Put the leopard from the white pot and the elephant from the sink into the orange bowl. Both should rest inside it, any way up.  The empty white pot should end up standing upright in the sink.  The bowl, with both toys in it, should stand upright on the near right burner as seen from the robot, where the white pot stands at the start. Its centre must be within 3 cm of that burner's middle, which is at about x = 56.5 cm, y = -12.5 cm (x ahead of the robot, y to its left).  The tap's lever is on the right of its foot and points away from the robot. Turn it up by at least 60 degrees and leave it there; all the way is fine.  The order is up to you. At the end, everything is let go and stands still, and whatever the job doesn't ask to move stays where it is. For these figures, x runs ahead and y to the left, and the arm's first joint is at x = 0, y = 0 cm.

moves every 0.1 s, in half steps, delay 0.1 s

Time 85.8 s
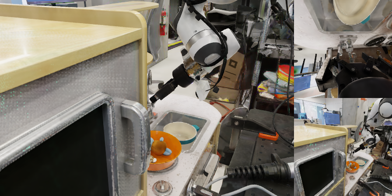C525 R504600466430570517466490406088e557477369

R538484518499510494500
R537482520501510496500
R528480519499510497500
R517484511500506500500
R504490505
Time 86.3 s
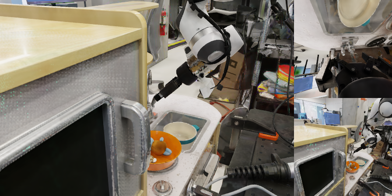C525 R508599469433571519463490408088e557476368

hold
R497504498
R496504499
R498504503
R499502504
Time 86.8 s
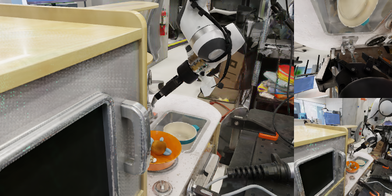C525 R509598468433571520462490408088e556474368

R499502504
R499502504
R499504504
R501504503
R501504503
R501504503
R501504503
R499502504
R498502503
R498500503
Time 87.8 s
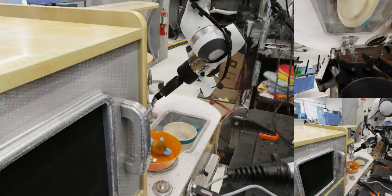C525 R509598468433571520462490408088e556475368

R498500503
R498500503
hold
hold
hold
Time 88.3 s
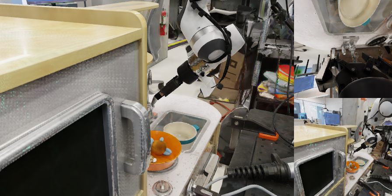C525 R509598469433571520462490408088e556475368

done
